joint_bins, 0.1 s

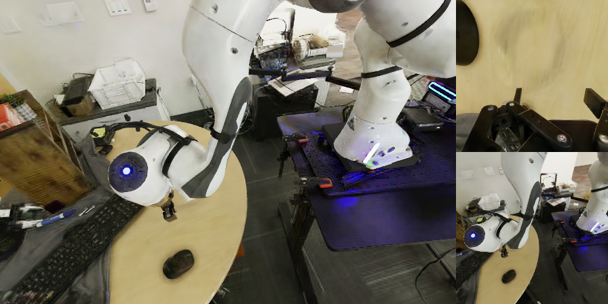R joints 16 47 -3 -100 -39 141 27, 646 79 102, 12 -42 -90, -29 85 -44, 88. Camera 428 460 661, 1 -71 -70, -99 8 -10

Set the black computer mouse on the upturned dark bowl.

125 128 134 129 133 128 123 255
